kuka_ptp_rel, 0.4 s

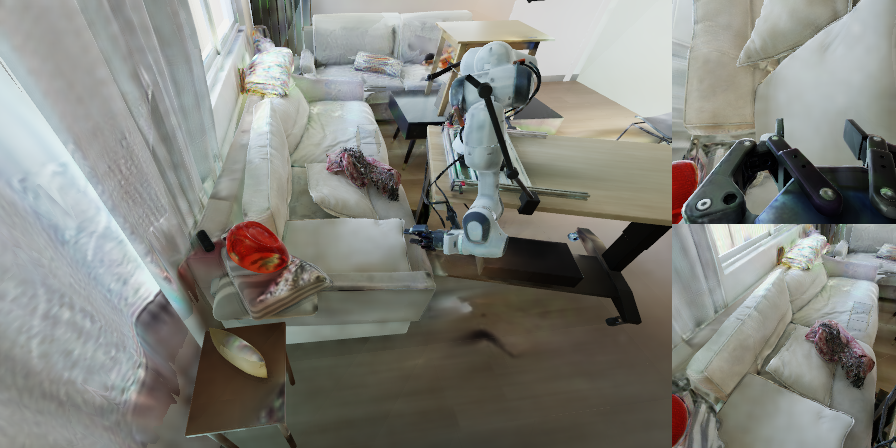R joints 69 71 17 -98 -80 97 65, 235 418 212, 83 -39 -40, -46 -8 -88, 61. Camera 385 1268 1098, 12 -70 -71, -99 -17 0

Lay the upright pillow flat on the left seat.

PTP_REL {A1 -0.03, A2 -0.15, A3 -0.07, A4 0.02, A5 0.28, A6 0.25, A7 -0.24}
GRIP(60.4)
